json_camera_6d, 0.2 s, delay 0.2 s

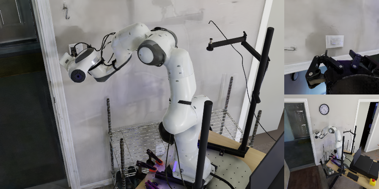R -375 -202 1960, -23 -35 91, 8 92 37, 87. Camera 1397, 0 -79 -61
{"arm": {"position": [-0.375, -0.202, 1.960], "rotation": [0.969, -0.163, 0.185, 0.084, 0.924, 0.374], "gripper": 0.087}}

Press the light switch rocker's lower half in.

{"arm": {"position": [-0.377, -0.201, 1.962], "rotation": [0.969, -0.162, 0.185, 0.084, 0.924, 0.373], "gripper": 0.088}}
